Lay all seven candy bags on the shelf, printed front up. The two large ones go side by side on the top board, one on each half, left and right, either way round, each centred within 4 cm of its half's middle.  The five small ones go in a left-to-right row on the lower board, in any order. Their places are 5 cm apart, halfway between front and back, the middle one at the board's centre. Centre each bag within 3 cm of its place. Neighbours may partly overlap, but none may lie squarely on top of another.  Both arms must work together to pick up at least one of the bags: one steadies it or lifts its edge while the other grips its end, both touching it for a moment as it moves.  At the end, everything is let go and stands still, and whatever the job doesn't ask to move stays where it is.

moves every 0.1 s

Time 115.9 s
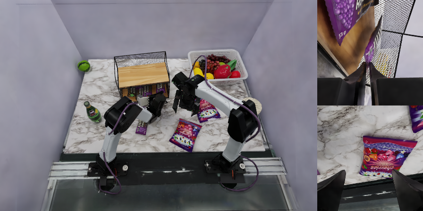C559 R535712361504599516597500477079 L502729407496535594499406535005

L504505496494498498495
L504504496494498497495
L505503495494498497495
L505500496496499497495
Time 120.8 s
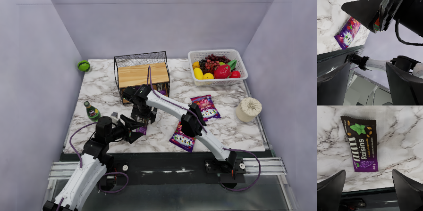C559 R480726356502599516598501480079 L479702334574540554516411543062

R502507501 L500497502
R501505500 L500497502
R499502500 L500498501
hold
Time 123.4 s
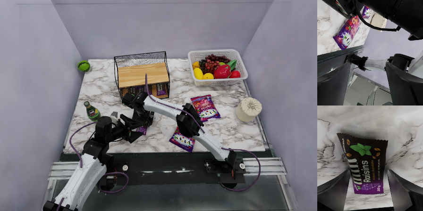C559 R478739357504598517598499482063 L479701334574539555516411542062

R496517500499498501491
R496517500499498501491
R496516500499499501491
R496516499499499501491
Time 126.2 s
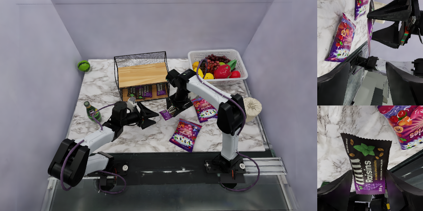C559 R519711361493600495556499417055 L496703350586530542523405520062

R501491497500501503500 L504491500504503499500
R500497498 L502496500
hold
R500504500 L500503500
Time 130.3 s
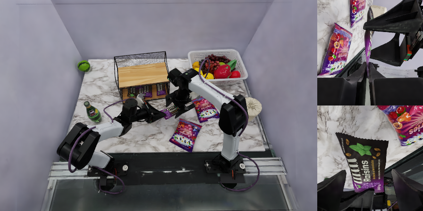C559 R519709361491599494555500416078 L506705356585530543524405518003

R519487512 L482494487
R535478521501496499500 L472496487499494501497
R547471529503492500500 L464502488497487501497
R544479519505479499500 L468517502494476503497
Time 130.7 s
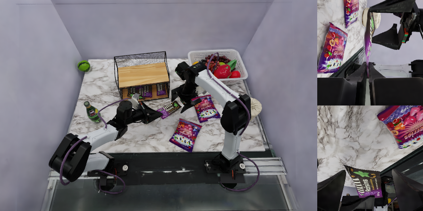C559 R528703368490599496554502416079 L501699354583525550520403515003

R537492504506468497500 L474530516491468504497
R526505489506458496500 L482536529489462504497
R521509484508454496500 L486536533490459504497
R521510484511453496483 L486529539493457503497
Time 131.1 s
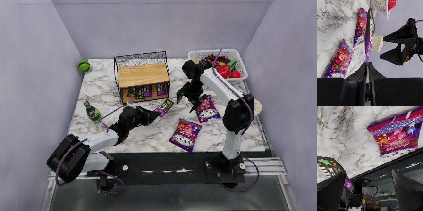C559 R536705365493599493578501437077 L498708359563533570517406529003

R518508489515452498483 L483524542495454502497
R516507493516452499464 L479512553501453501497
R515508495517452499476 L479497563506453499497
R514510497517452498460 L480489579513457498497
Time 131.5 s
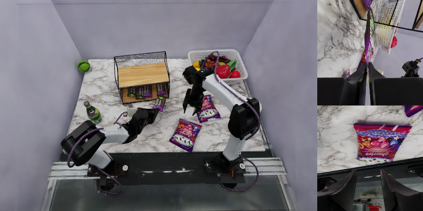C559 R541709358494600497597505475037 L496716372530538588508408537003

R514512498517452498475 L482489587517461498497
R513512499517452498466 L483500581516470499497
R513512500517453499482 L482506573514477500497
R512515502516455499491 L481505561510485500497
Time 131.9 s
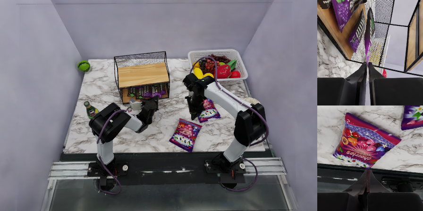C559 R546713353494600503598506517000 L495720396504527596499404528003

R511517503516456499500 L484503553507492500497
R507526507515464499500 L488509535500496501497
R504533509514471499500 L492519519494499502497
R501531514512481500500 L498526504488501503497
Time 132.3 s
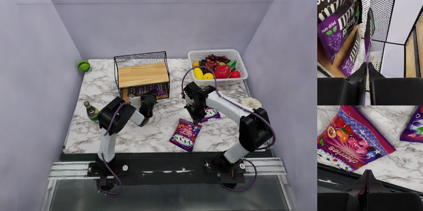C559 R550722350493600506588504547000 L491722406497524597495403524003

R498526517511488501500 L500531497484502503497
R495514520511493502500 L498531495483502503497
R495507518509495501500 L497530494483502503497
R497503515508496500500 L496524494486501503523
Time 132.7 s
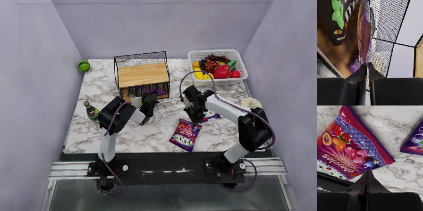C559 R549727351491599509585503553000 L493726406498533595494406532004

R498502513506497500500 L495522493488501504523
R499502511506497499500 L495519482490501505520
R499502510505498499500 L497511473493501504500
R500502508505498499500 L499507467495501503500
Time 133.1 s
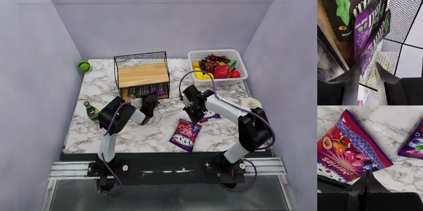C559 R549727353490599512584502554000 L493730403499538592494408538025

R500502505503499499500 L498505464495501504500
R500502502 L495504475496500503500
L491505485497498504500
L488507491496498504500
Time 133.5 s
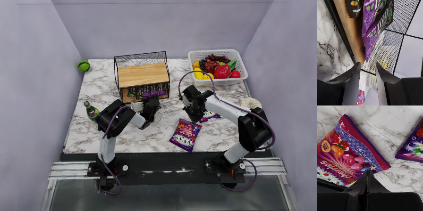C559 R548727354491598515584500555000 L495729398501538592494408538025

L488508492496498505500
L489508492496499505500
L489508492496499505500
L490507493496499505500
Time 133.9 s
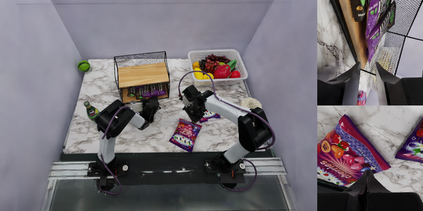C559 R548727354491598515584500555000 L494730396500540592495408540025

L494504496498500504500
L497502498
L499502499
L500502500
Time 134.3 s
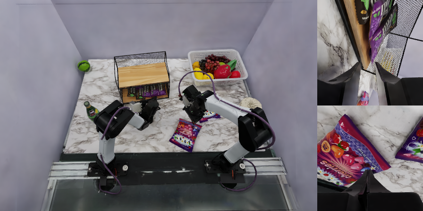C559 R548727354491598515584500555000 L493731395499541591497409541025

hold
hold
hold
L503498496501502504500
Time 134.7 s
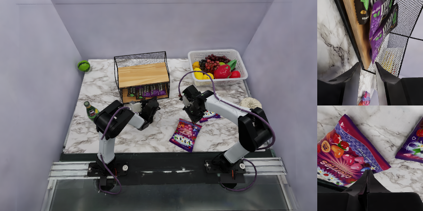C559 R548727354491598515584500555000 L493731395498542591498409542025

L504496491502504509500
L507492484504507517500
L510488477506511523500
L513484472508514529500
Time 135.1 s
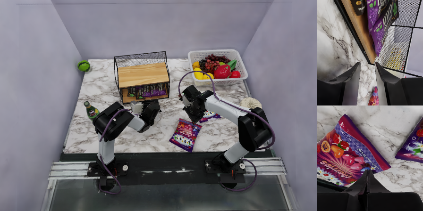C559 R549727354491598515584500555000 L494730390499540592516410539025

L513482470510515533500
L513482469511515535500
L513483468512515537500
L512484468512515537500
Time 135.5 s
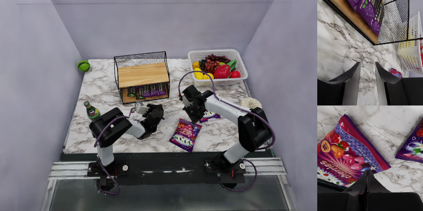C559 R549727354491598515584500555000 L499726379504532594552418526025

L511484468512515538500
L510485468512515538500
L510485468512515538500
L510486467512516538500
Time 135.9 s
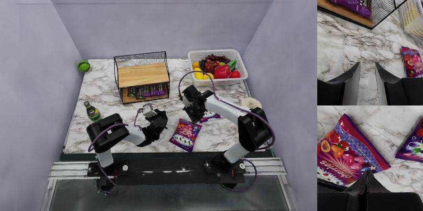C559 R549727354491598515584500555000 L504723368511525596581442506025

L510488467512516538500
L509489466512516538500
L509489466513515538500
L509490466513515538507
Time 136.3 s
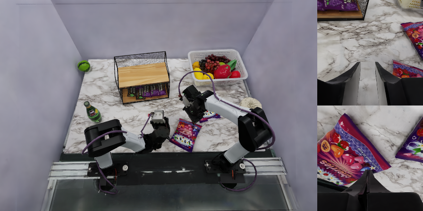C559 R549727354491599515584500555000 L508720357520521596596475485026

L509490467513515538507
L508492467513515538508
L507493467513516538500
L507495467513516539506
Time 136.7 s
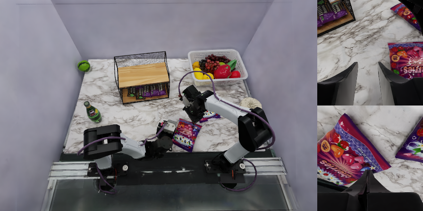C559 R549727354491599515584500555000 L512717346530518594594512467035

L508496468513516540500
L508498468514516540506
L510497468514516539500
L513496469514517537500
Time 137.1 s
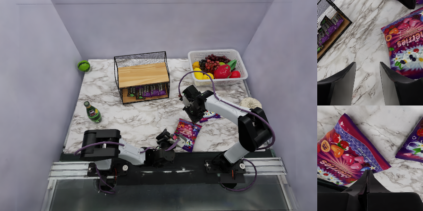C559 R549727354491599515584500555000 L514717335540520589574551456041

L515495470514517536500
L516497472514517536500
L516501472514517536500
L516507474514517536500
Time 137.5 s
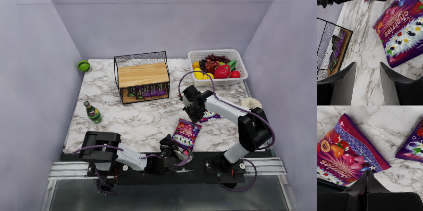C559 R549727354491599515584500555000 L517716326548524584543577453041

L516514476514517537500
L517520480514517537500
L518521482513517536500
L519519484510515531500
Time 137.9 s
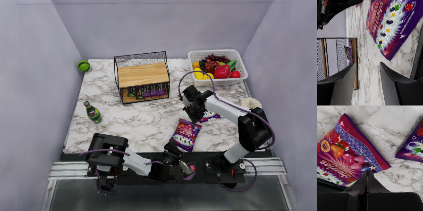C559 R549727354491599515584500555000 L520721321550531581506592462041

L518517486508514526500
L517514489506511520500
L514512491504509515500
L512509493502506510500
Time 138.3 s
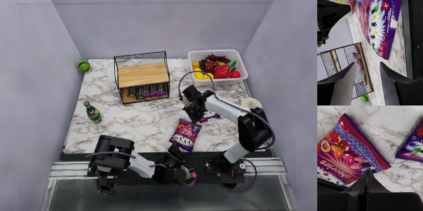C559 R549727354491599515584500555000 L522724319551535579483594469041

L511505493500505505500
L511503494498503502500
L510503494498503500500
L510503494498502499500
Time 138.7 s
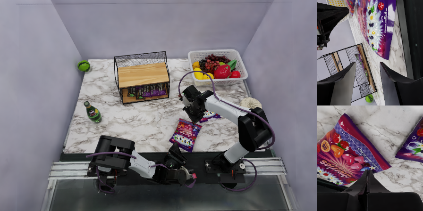C559 R549727354491599515584500555000 L522724319551536578478593471041

L510503494498502499500
L509503495498501498500
L507502497
L503501499
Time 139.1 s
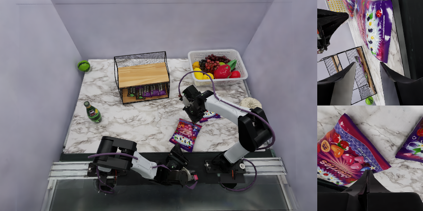C559 R549727354491599515584500555000 L525725318552537577478593470041

hold
hold
hold
R500508501
R499517502
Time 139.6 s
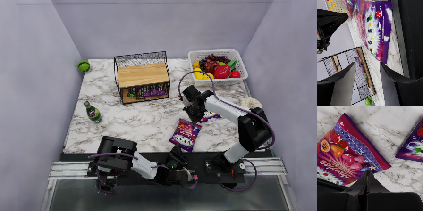C559 R549728354491599514584500555000 L525725318552537577479593470041

R499523502 L502509502
R497524505 L504518504
R495520508503500502500 L505522506
R494517510504500503500 L504521507
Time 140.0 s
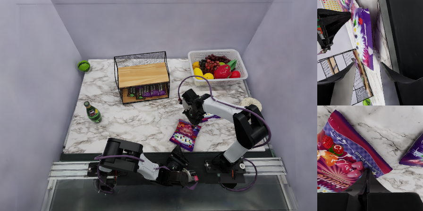C559 R550735353493599512584499555000 L526731317552538576479593469041

R495518509504500503500 L505514509
R495521509504500502500 L504510512
R495520509503500502500 L505505516
R495519509503500502500 L507502518
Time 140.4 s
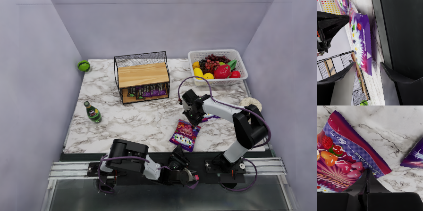C559 R550735352493599512584500555000 L528733319553536576481593469041

R495518509503500502500 L508500520
R495518509503500502500 L509499520500500503500
R495518509503500502500 L508498518501500504500
R495518509503500502500 L508497517501501504500
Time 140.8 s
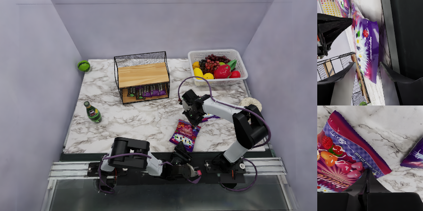C559 R550736352493599512584500555000 L531733324553537577483593468041

R495518509503500502500 L504498513501501504460
R496518509503500502500 L501500509501501504460
R496518509503500502500 L499500507502500503471
R496518507 L500497508502500502491
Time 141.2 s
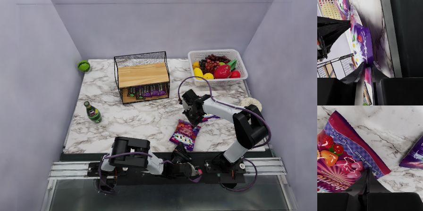C559 R550735353493599513584499555000 L532733325553538576480592467009

R495518507 L500497508502500502491
R496518507 L500497508502500502492
R496514507 L500492507
R496510507 L500487507
R496505507 L500482506
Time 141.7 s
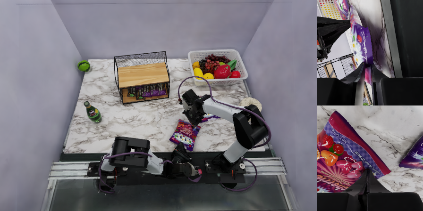C559 R550735353493599513584499555000 L532733325553538576480592468009

R496500507 L500477506
R498486509 L500464506
R499472511 L500453505
R502452514 L500446504
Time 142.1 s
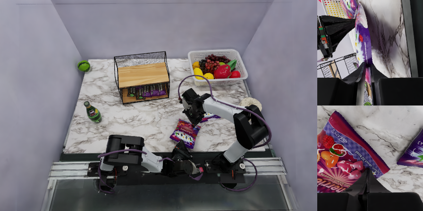C559 R550733354494599513584498554000 L533725326553538576481593468007

R503434516502499503500 L498447502501500501493
R505436515502499503500 L495463501501500503495
R507447509502498502500 L494474501502499503495
R508462501 L494483501502499503495
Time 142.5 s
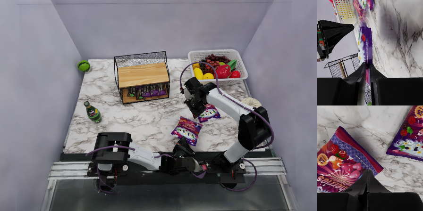C559 R550718359491598515585499553000 L533715326553538576480593468005

R508472499 L494487501502499503495
R505474502 L496485501
R503477505502498502500 L498483501
R502478506503498502500 L499482501
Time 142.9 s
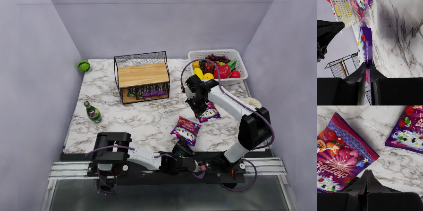C559 R551714358493599512584499554000 L532715326552540576476592468005

R502479507503498502500 L498483501501499497495
R502478508503498502500 L498484501501499497495
R502477509504499502500 L499485501501499497495
R502481508503499502500 L499491501
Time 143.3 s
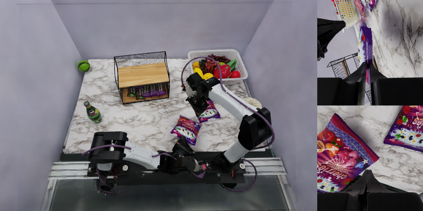C559 R551711358493599512584499554000 L532712326553538576479592468005

R502485507503498502500 L499497501
R502488506503498502500 L498501501
R501489506503498502500 L498502501
R500489507504498502500 L498501501
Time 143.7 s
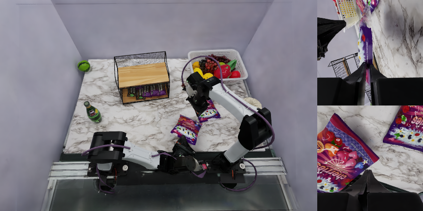C559 R552710358493599512584499554000 L532711326553538576479593468005

R500489507504499502500 L498501500
R500490507504499502500 L499502500
R500491505503499502500 L499502500
R500494502 L500502500
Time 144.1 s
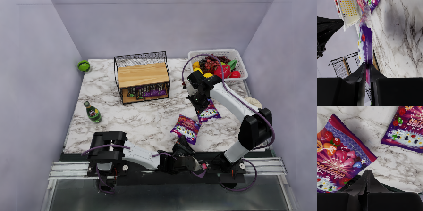C559 R552708360492599514583499555000 L532711327552537577480593469005

R499496500 L500502499
R499498499 L500502499
R500499500 L500502499
L500502499
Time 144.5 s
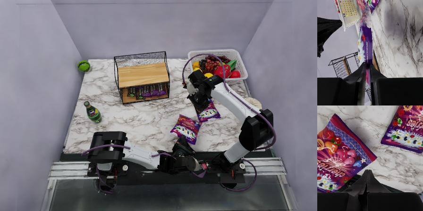C559 R552707360491598515583499556000 L532711327552537577480593469005

L500502499
L500502499
L500502500
L500502500
L500502500
L500502500
L500502500
L500502500
L500502500
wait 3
L490497505501498500495
L480493510502496500495
L460484521505492500495
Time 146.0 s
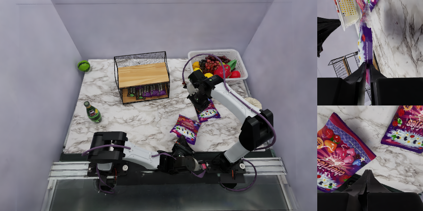C559 R552707360491598515583499556000 L530711327551538577479593469005

L441473531507488500495
R499502503501495499500 L431455543510484498495
R499502506502491499500 L429443548512482497495
R498504514505480498500 L433438549514482497495
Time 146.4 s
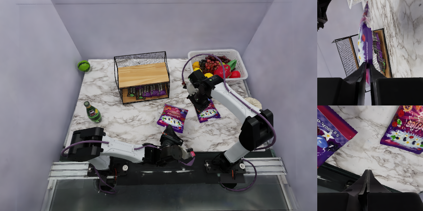C559 R552707360491598515581499559000 L512698338541529586488596474005

R497506521507472497500 L435439548514482499495
R495508528510464496500 L441448548513484501495
R494509533512460496500 L447455548511485501495
R493509535513457496500 L453468548508488501495
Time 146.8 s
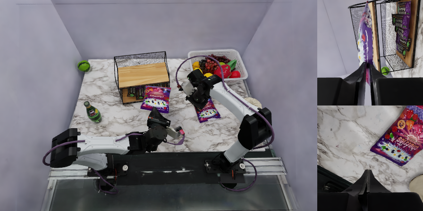C559 R552708366489598518559492580000 L494681354523517596495599484005

R492509536513455496500 L460476546506490501495
R492511535513454495500 L468485543505494500495
R492512535512454495500 L474489540504497499495
R492513534512454495500 L480492536503499498495
